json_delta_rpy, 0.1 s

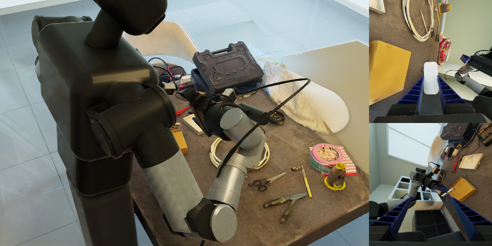R 277 45 272, 5 96 -28, 32 -28 -90, 103. L 258 145 140, 16 -88 -44, 9 -43 90, 37. Camera -250 -803 1019, 40 66 -63, 86 -52 0

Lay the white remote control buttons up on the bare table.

{"right": {"position": {"x": -0.9, "y": 1.9, "z": -5.3}, "rotation": {"roll": -1.2, "pitch": -1.4, "yaw": -0.4}}, "left": {"position": {"x": -0.2, "y": -2.8, "z": 5.5}, "rotation": {"roll": -2.5, "pitch": 3.3, "yaw": 0.8}, "grip": 0.00}}
